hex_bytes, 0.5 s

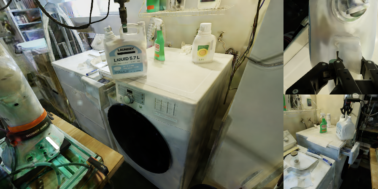R -93 88 768, -2 100 -1, -10 1 100, 29. Camera 413, -4 53 84, 100 8 0

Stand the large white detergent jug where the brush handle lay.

7FD8097F07F97F8800FFE
